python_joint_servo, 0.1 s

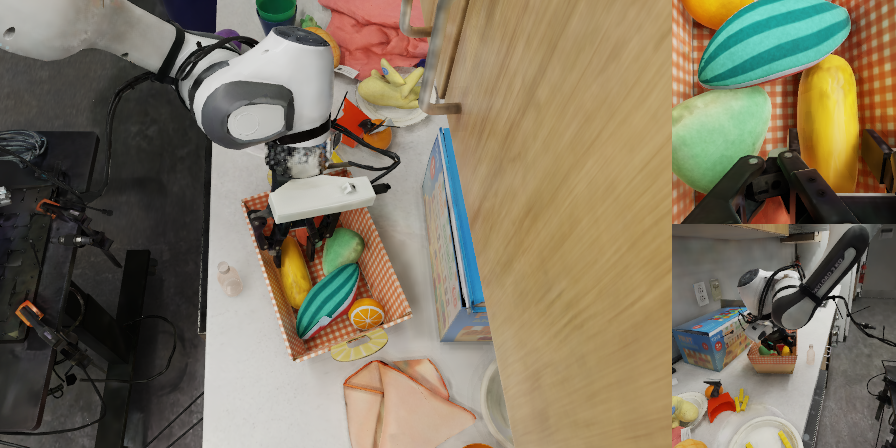R joints -1 29 3 -107 -33 125 -84, 607 -68 56, -8 -43 -90, -94 -27 21, 50. Camera 662 -425 848, 1 46 -89, 100 -3 0
arm.servo_j([-0.015, 0.508, 0.054, -1.869, -0.578, 2.189, -1.474])
arm.gripper.move(0.050)

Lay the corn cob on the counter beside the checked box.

arm.servo_j([-0.027, 0.546, 0.054, -1.848, -0.578, 2.226, -1.491])
arm.gripper.move(0.049)
